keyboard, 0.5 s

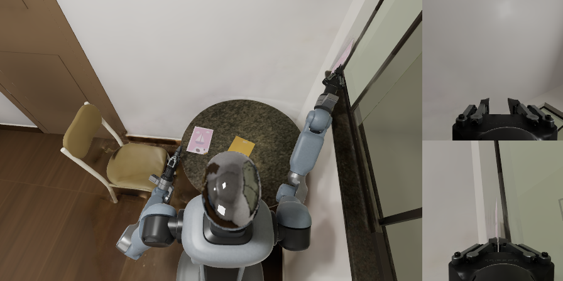R 584 748 883, 45 -28 85, 89 10 -43, 3. L -180 1118 672, 41 -60 68, -18 -79 -58, 33. Camera 1252, -1 84 54, 100 1 0

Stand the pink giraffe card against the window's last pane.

R> d6 r1 s3 e1 x3
